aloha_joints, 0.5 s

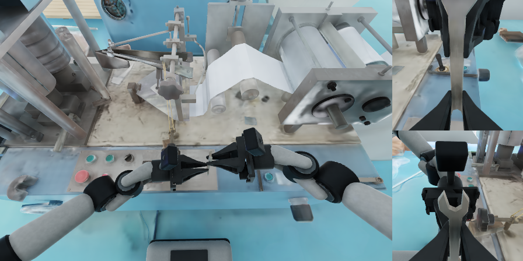R joints -33 63 -56 -100 48 -25 -56, 402 -79 177, 2 98 -19, 100 -1 2, 11. L joints -22 42 -54 -98 32 -17 -40, 402 -63 121, 8 -99 -11, -100 -8 -1, 11. Camera 263 -38 561, 50 -1 -87, -2 -100 0
[-0.387, 0.729, -0.939, -1.706, 0.562, -0.303, -0.694, 0.13, -0.581, 1.104, -0.973, -1.745, 0.829, -0.432, -0.983, 0.13]

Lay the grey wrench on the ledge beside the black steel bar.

[-0.386, 0.728, -0.939, -1.706, 0.562, -0.304, -0.694, 0.34, -0.581, 1.108, -0.978, -1.746, 0.825, -0.432, -0.983, 0.00]
